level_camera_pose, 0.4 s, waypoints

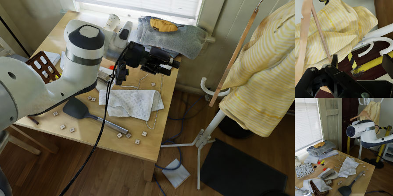R 91 485 406, 94 30 -18, -22 91 34, 76. Camera 868, 1 85 52, 100 -1 0
R523621351594530482478591534076

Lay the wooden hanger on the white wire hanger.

R531601350593489465526587541086
